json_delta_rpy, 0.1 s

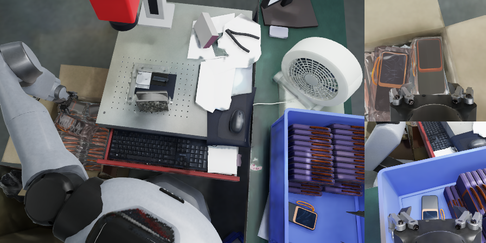R 263 -489 189, -6 57 -82, 99 11 0, 86. L 245 675 -191, 6 15 -99, 99 15 8, 75. Camera 128 -16 937, 26 13 -96, 46 -89 0

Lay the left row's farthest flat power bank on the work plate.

{"right": {"grip": 0.97}, "left": {"position": {"x": 0.3, "y": 1.1, "z": 0.8}, "rotation": {"roll": 0.4, "pitch": 0.2, "yaw": -0.1}, "grip": 0.93}}
